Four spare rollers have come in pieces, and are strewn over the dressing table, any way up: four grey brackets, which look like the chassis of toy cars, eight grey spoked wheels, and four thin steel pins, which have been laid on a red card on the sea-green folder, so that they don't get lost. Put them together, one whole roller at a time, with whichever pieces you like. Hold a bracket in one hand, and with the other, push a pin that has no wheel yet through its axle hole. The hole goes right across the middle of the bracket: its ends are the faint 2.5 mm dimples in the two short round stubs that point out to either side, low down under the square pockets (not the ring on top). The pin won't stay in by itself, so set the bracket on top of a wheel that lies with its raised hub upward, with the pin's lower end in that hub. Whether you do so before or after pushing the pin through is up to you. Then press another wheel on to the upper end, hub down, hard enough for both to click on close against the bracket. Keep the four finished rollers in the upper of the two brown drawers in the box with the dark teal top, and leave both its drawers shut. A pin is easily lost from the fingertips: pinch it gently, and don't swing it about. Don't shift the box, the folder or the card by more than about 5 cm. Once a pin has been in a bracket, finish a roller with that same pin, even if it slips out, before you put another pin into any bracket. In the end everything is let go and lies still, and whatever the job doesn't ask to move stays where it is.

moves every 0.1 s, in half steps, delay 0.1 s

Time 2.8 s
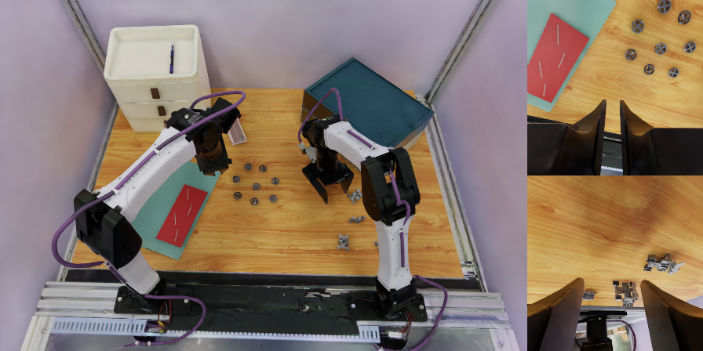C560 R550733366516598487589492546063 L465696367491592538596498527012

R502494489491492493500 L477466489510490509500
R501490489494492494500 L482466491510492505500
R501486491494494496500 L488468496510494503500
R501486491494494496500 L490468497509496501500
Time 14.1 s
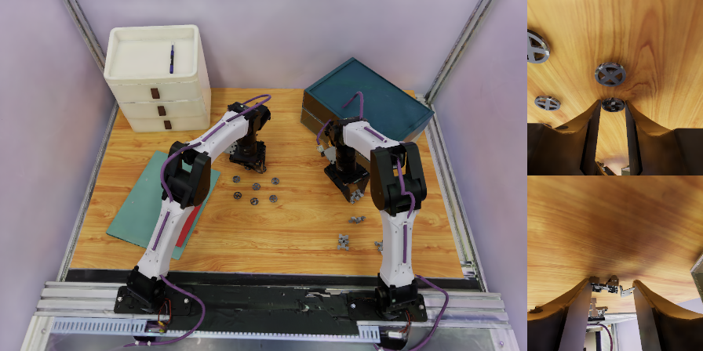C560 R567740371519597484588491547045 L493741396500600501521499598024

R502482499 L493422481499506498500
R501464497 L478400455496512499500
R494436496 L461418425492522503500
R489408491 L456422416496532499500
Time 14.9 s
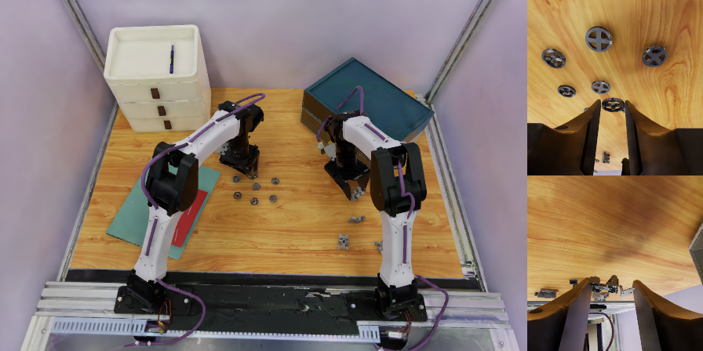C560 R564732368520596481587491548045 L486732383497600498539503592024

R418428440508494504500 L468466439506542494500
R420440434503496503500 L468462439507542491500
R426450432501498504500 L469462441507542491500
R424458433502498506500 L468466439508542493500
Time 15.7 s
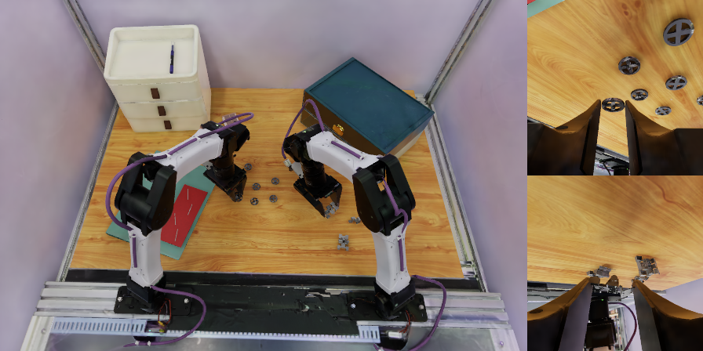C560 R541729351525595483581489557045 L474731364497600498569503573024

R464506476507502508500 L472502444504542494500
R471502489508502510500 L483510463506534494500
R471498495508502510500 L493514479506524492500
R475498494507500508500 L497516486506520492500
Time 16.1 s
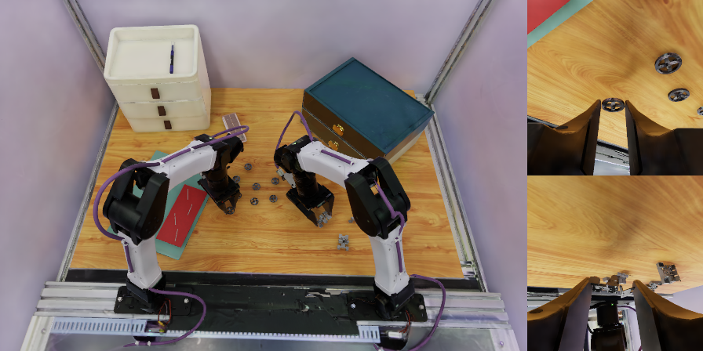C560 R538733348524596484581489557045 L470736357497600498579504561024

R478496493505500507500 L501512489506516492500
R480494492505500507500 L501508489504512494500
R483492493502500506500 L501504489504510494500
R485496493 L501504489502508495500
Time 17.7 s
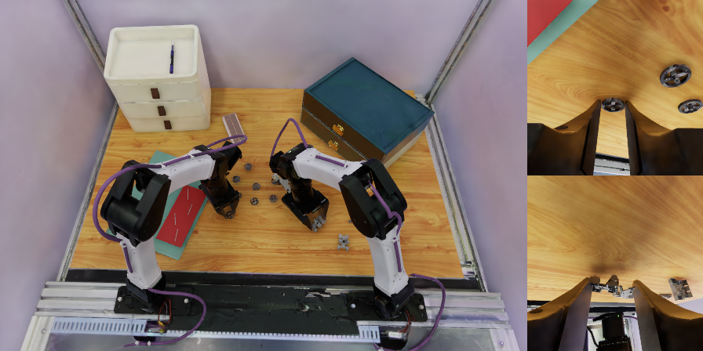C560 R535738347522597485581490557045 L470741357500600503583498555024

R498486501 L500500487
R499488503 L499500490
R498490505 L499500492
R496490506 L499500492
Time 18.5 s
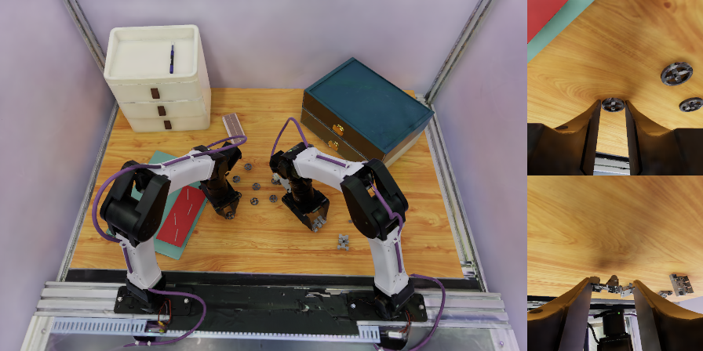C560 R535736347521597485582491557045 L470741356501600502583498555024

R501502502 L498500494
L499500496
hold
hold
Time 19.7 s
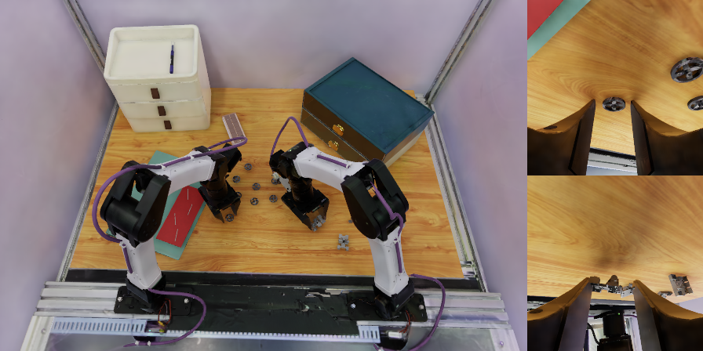C560 R534737347520597486582491557045 L470741354500600499584500554037

R503530497 L501472510
R506526494 L501444510
R509526489 L490418514504504499500
R511524488494500496500 L477402512504508501500
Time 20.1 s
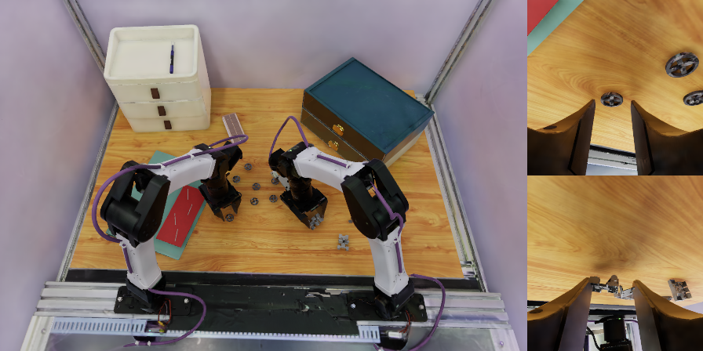C560 R533737349519598488582491557045 L470737355500600499584500554037

R510524486494500496500 L472414505503510501500
R510524486494500496500 L458432506503522501500
R509520489494500496500 L443454507501534504500
R506514494497500497514 L434472510500546506500
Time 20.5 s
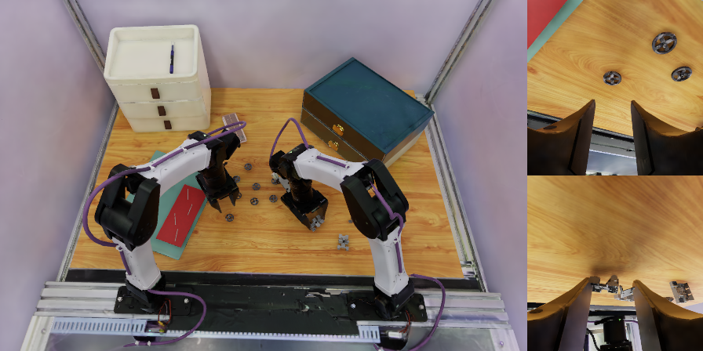C560 R534739347520597487582491557045 L467728356499600499588501547037

R503510497497500497511 L431476515504552505500
R501506497499500498509 L433480521505556502500
L434486523505558502500
L434490523505558502494
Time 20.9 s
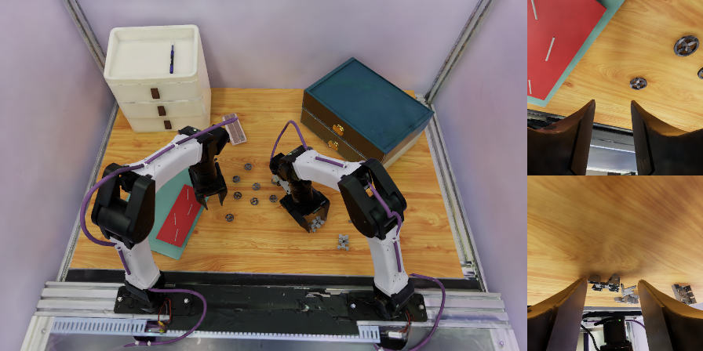C560 R535740347521597486582491557056 L458727358496600499597504526037

L436494524506560504494
R501470502 L450496521505548502488
R502440506 L463498517505536502488
R501412510 L475500513504526501488
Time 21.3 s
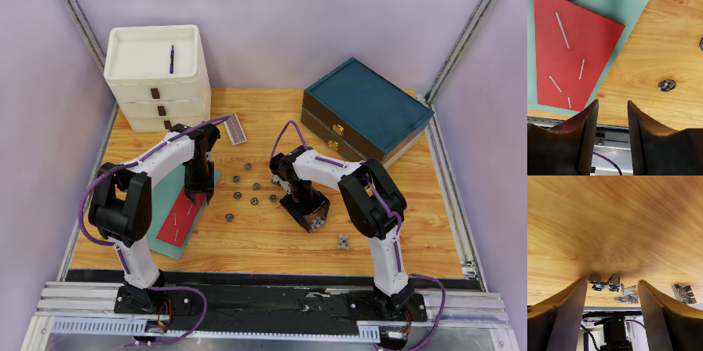C560 R535739346521597485582491557056 L451727360494600499600506503023

R498416513 L483500512504516501488
R502420525515510501500 L481502513504514499492
R510428530526518502500 L479506514504514499495
R513432544538526500500 L475510515504516501500
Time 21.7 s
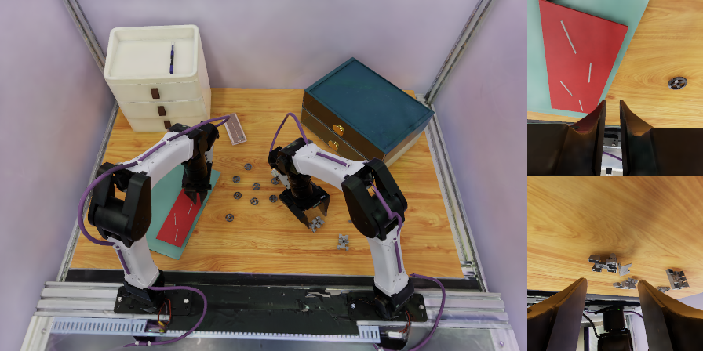C560 R534733348522597486582489556056 L449727360494600500600506494012

R511434562549530500500 L475512515504518501500
R512440570553534501500 L477516512503518501500
R510448577558536501500 L478520510503518501500
R509450581559536501500 L477522508503518501500
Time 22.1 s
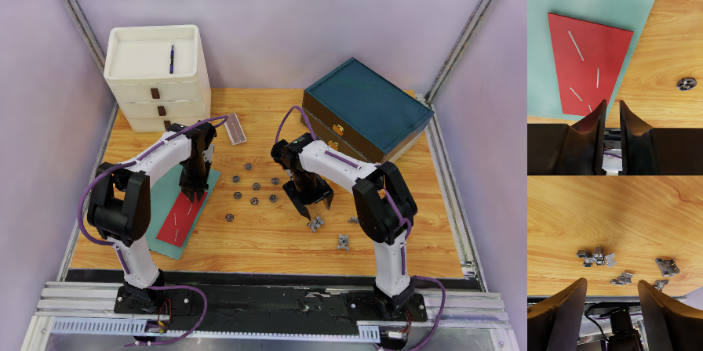C560 R536728354523597500589480542056 L447728362493600502599507486012

R511450581559536501500 L477526508501518502500
R513452580559538501500 L478524510501518502500
R515452580559538501500 L479524512503518501500
R515452581561538500500 L482520508502514499500
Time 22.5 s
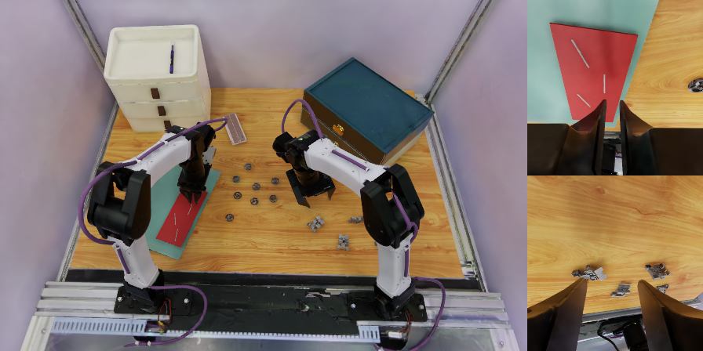C560 R536725362525595517593471523056 L445730362492600502597508478012

R519452578561538498500 L486516507502508499500
R519452578561538498500 L490512508
R520450578561540498500 L491510505
R521446579563540499500 L491510505
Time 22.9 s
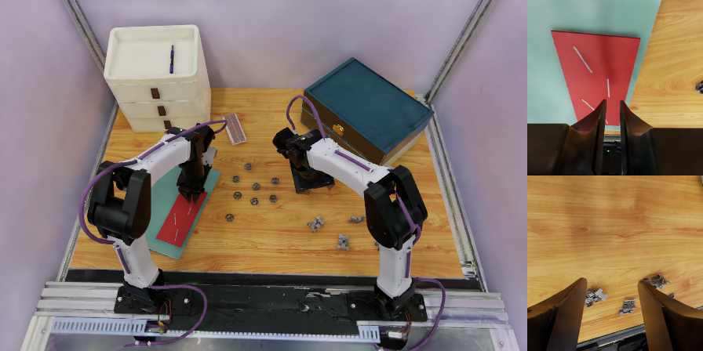C560 R537723370531589533594467502056 L444731363492600502596508474012

R521444579563540499500 L491510503
R523442579565540499500 L492508503
R523440579565540499500 L496506501
R523440579565540499500
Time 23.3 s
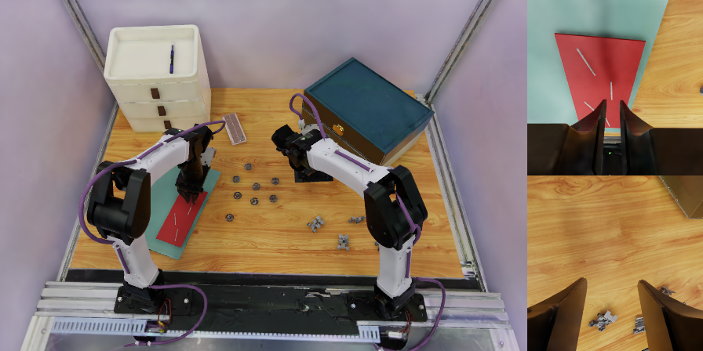C560 R539720378539580546592467479056 L443732363492600503596508474012

R523442579563540499500
R523444579563540499500
R524444581563540497500
R522446583564540497500
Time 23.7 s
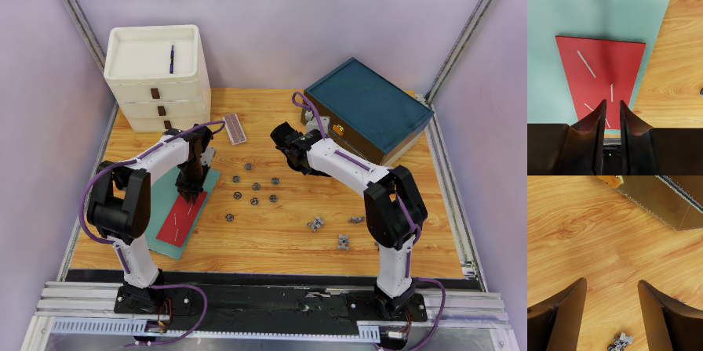C560 R540716385547568556587474459056 L443732363492600503596508474012

R521444584564540497500
R520440582563538497500
R518438576559536499500
R519440567554532498500
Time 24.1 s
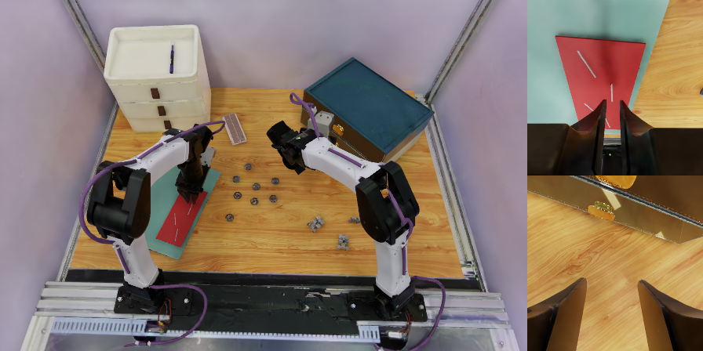C560 R541715393557555561580482442056 L443732363492600503596508474012

R518446551544524498500
R519450544537522498500
R517450543535520498500
R515450543535520498500
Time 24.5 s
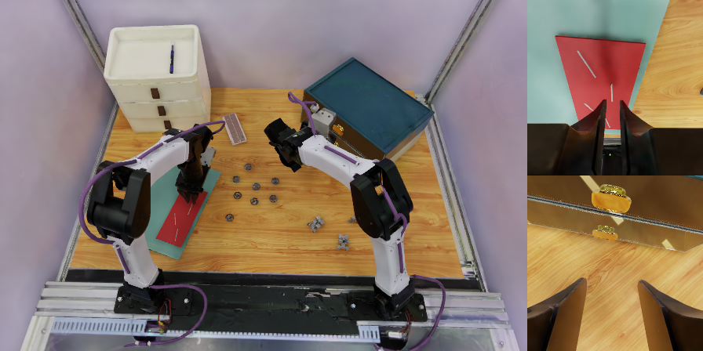C560 R542713398562547563574490434056 L443732363492600503596508474012

R518452540533520497500
R519454538533520497500
R520454533530518496500
R520456527524514496500
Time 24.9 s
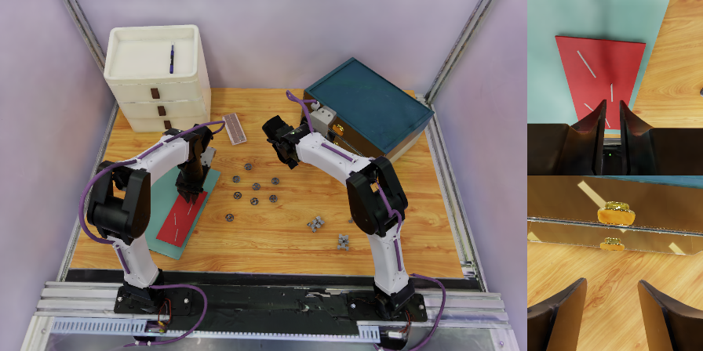C560 R542712401565542563570497429056 L443732363492600503596508474012

R518458521520512495500
R517460519515510495500
R517462518515508495500
R518464515513508494500
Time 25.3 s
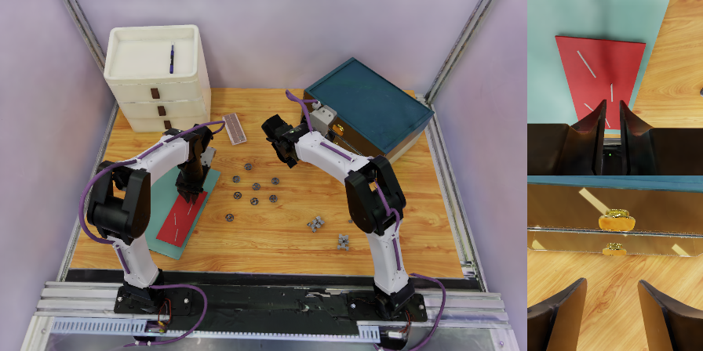C560 R542711402566541563569499428056 L443732363492600503596508474012

R517464513513508494500
R515468514511506496500
R510476509509504497500
R505490502
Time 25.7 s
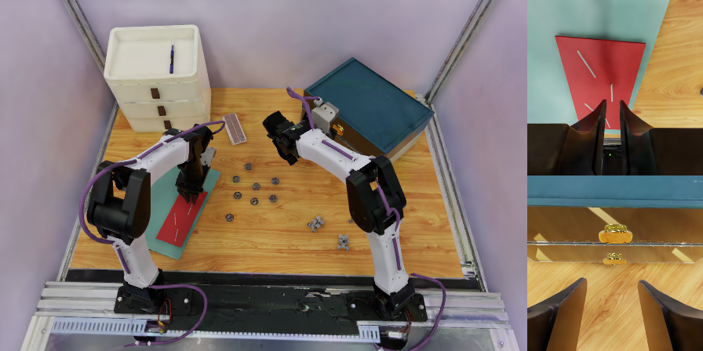C560 R545707404569536562567501425056 L443732363492600503596508474012

R498494501
R496496501
R496498499
R496498501
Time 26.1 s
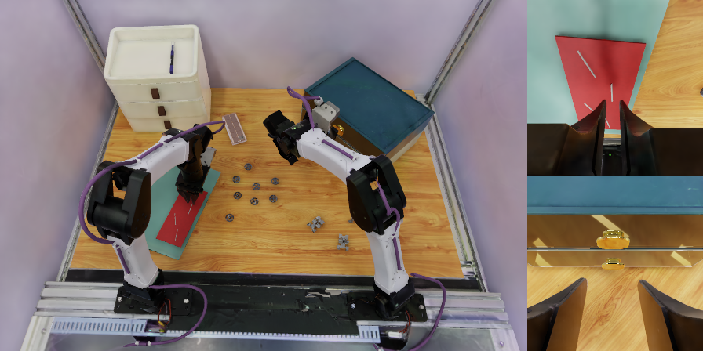C560 R545707404570535562566501425056 L443732363492600503596508474012

hold
hold
hold
hold
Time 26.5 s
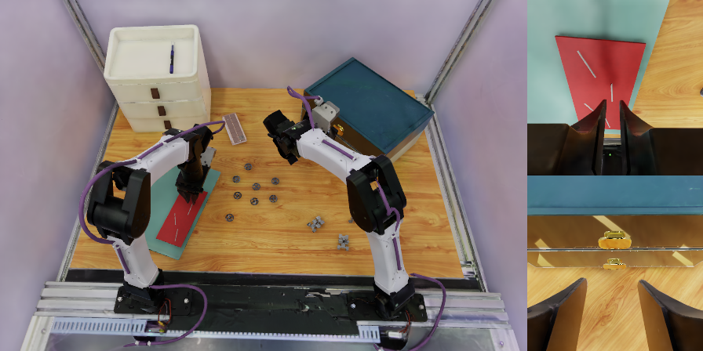C560 R545707404570534563566502425056 L443732363492600503596508474012

R518504511 L495516498
R536506526 L492532496
R550508534 L492532496
R555504538 L496522508
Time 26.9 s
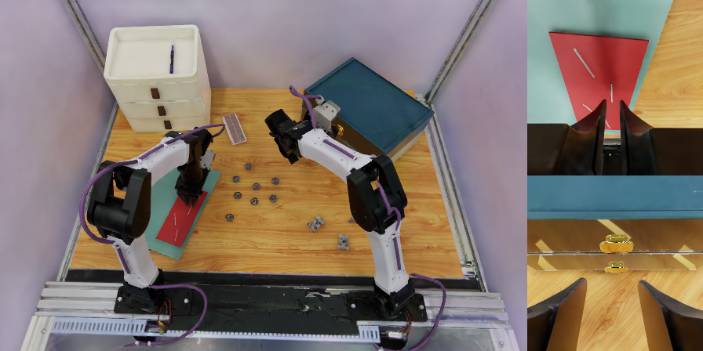C560 R549708407571534562565501424056 L442736360491600500596508474012

R540496535 L501510516505500496500
R523490530500494506500 L502506518507500495500
R511490519500494506500 L501506515
R506492513499494504500 L500506513
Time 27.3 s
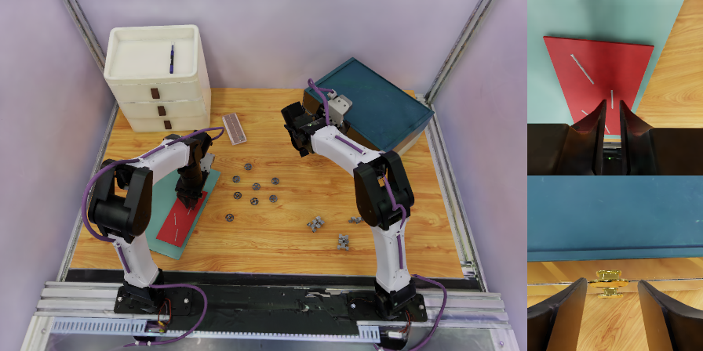C560 R556709412572533561564501423056 L442737361492600501597508475012

R500494506498494505500 L501506510
R496496501498494505500 L501508510
R497496499498494505500 L499508511
R497496499499496504500 L499508511
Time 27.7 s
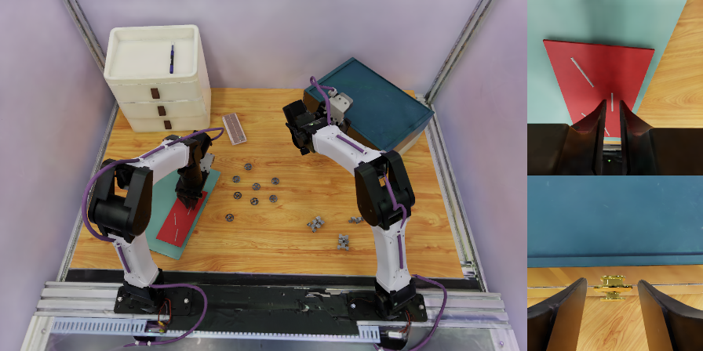C560 R556708413572533561565500424056 L442738361492600501597508475012

R497496499499496504494 L499508511
R499496498499496504494 L499508511
R478498478499496504488 L499506511
R454498459499498503488 L499506511
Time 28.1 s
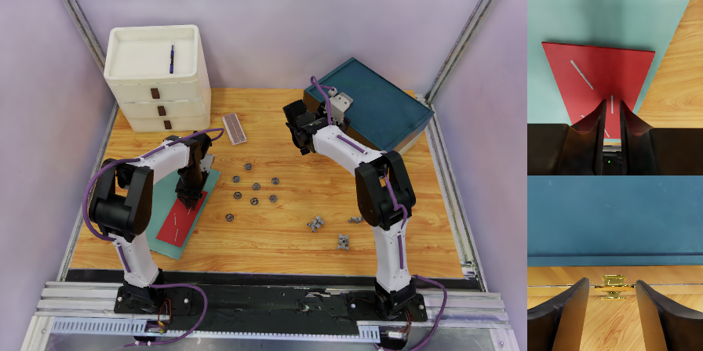C560 R556708413570534562566501425049 L442739361492600501597508475012

R454500459499500503488 L499506511
R439504447498500501488 L499506511
R439496445500502500488 L499506511
R439492445504504499488 L501506510
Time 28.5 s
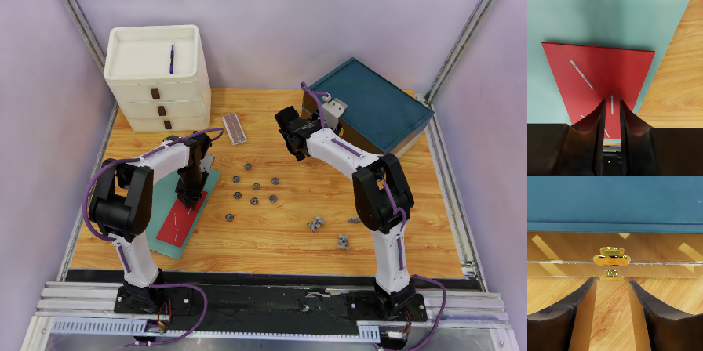C560 R548709406568538563568501426031 L442739361493600501597507475012

R441494444503506497488 L501506510
R462504458502506493488 L501506510
R472514461499506492488 L501506510
R479520463498506488490 L501504510
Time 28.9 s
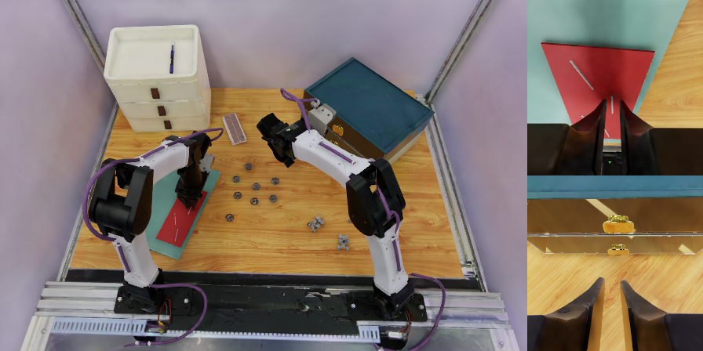C560 R539706399567539564567505426015 L442739361493600501596507475012

R474518467499506490492 L501504510
R475512477501504489494 L501506510
R480512477501502489495 L501506510
R486510479500502487500 L501504510
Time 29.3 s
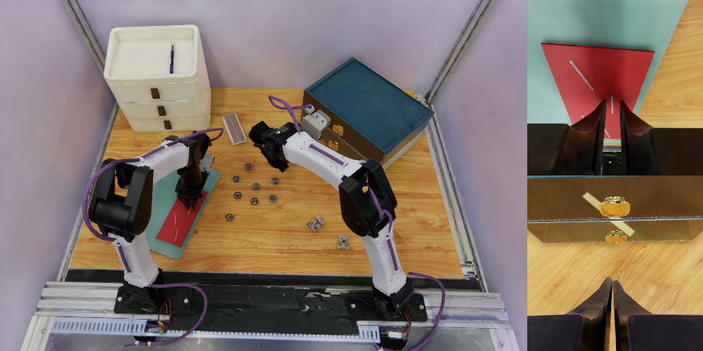C560 R535707395567539563566505425000 L442739361493600501596507474012

R486510484500502487500 L501504510
R482510485500502487500 L501504510
R482510485500502487500 L501504510
R484510484500500487500 L501504510
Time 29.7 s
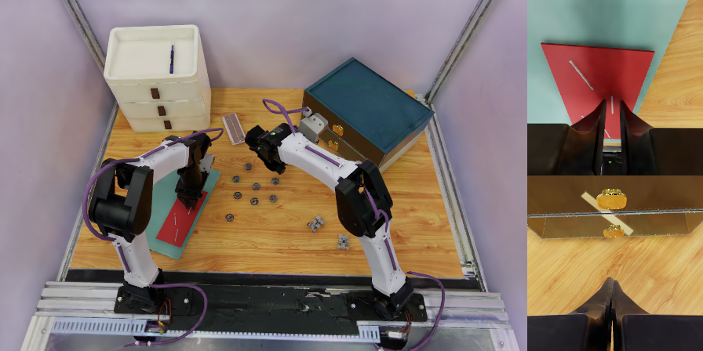C560 R533707393568540562565505424000 L442739361493600501596507474012

R484510484500500487500 L501504510
R488508489500500487500 L501504510
R492510494502500487500 L501504510
R495510498500500487500 L501504510
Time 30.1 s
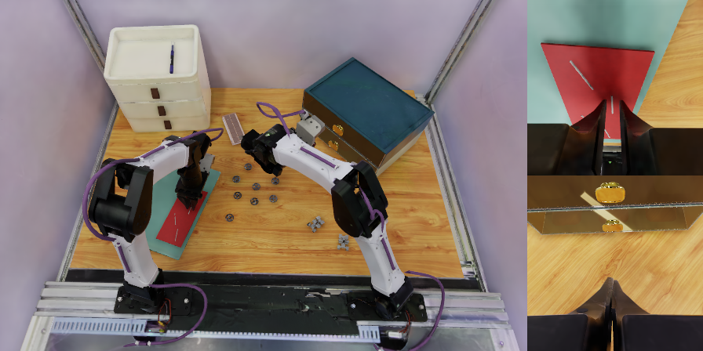C560 R532707391568540561565505424000 L442739361493600501596507474012

R497510499500500487500 L501504510
R496512499500498487500 L501504510
R496510499500498487500 L501504510
R496510499501498489500 L501504510
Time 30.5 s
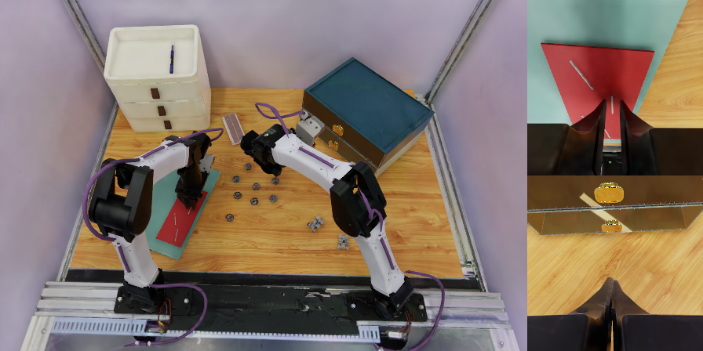C560 R532707391569538561565504424000 L442739361493600501596507474012

R497504499502498493500 L501504510
L501504510
R501494502 L501504510
R501496502 L501504510
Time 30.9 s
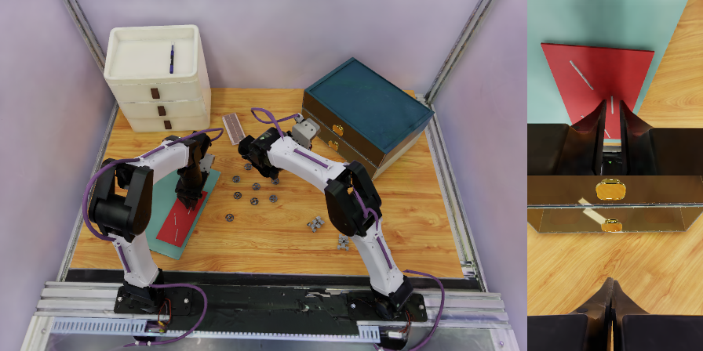C560 R531708391570535562566502425000 L442739361493600501596507474012

L501504510
L501504510
R518498515498500501540 L501506510
R536498532500500500540 L501506510
R554498545500500500540 L501506510504500501495
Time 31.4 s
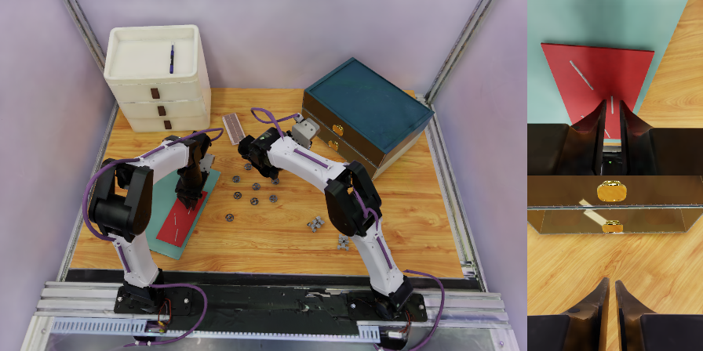C560 R531709392570535563566502425038 L442739361493600501596507474012

R567494553500502500516 L501506510504500501495
R567482559503500503512 L501506510504500501494
R559476562504498505505 L499506509504500501495
R551480556503496503500 L499506509
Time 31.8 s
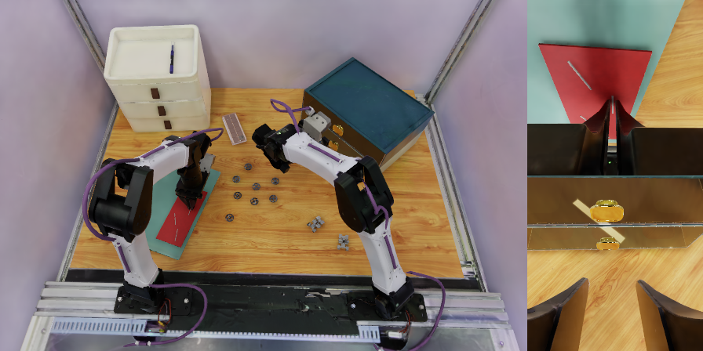C560 R543710399572535560564499423053 L442739361494600501596506474000

R547482556504494505500 L499506509
R543488551502494506500 L499506509
R540490550502494506500 L497506510
R535486547503494508500 L499502509503500503504
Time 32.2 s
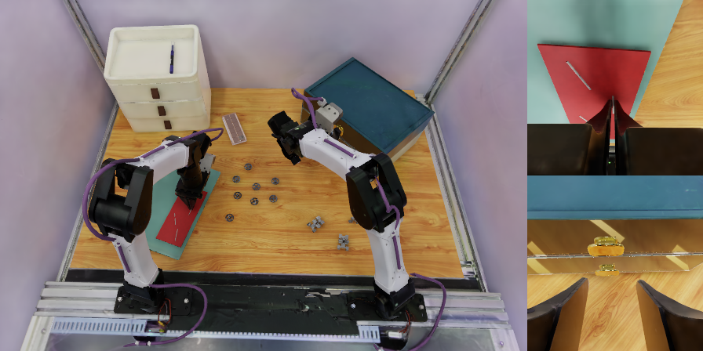C560 R551709406573533560564499423053 L442739361494600501596506474000

R532488544503492508500 L499496509
R522488533501492508500 L499492509
R515488526501492508500 L499488509
R504486518503492509500 L499484509
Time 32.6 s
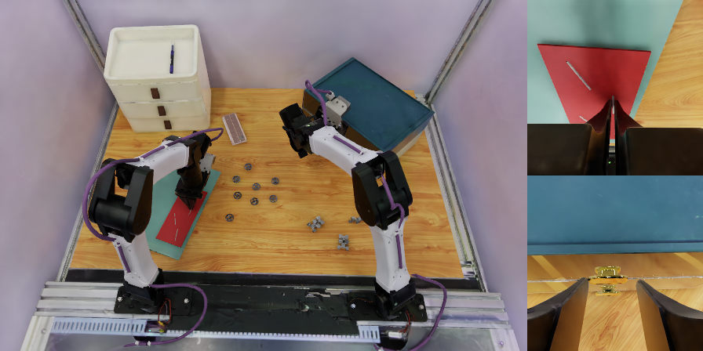C560 R556710411573533560564498423053 L442739361494600501596506474000

R500486513503492509500 L499480509
R499488509503494509500 L501476508
R500488506501494508500 L501472508
R499488504501496508494 L501474508
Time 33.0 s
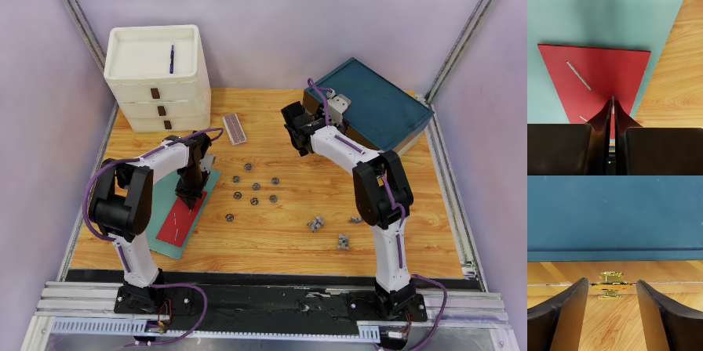C560 R555709412572533561565498424053 L442739361494600501596506474000

R499488504503496508494 L501474508
R501488504503496508488 L500474506
R501490504502498506488 L500474506
R501496502501498504488 L500474506
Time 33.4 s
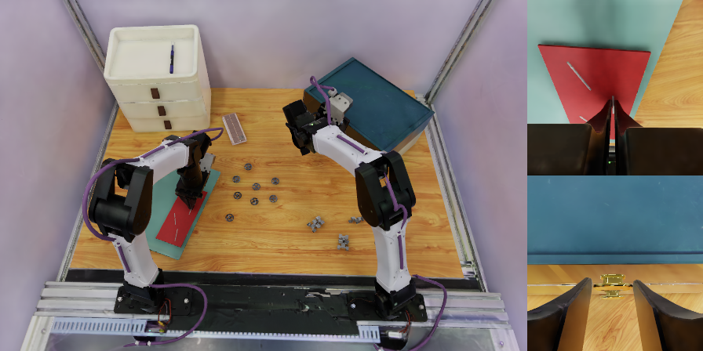C560 R556707412570535562566501425040 L442738362494600501596506474001

R499504503501498502488 L499476504
R496504501501498502488 L499482498
R496504501501500502494 L498488494
R496504501501500502494 L498490494
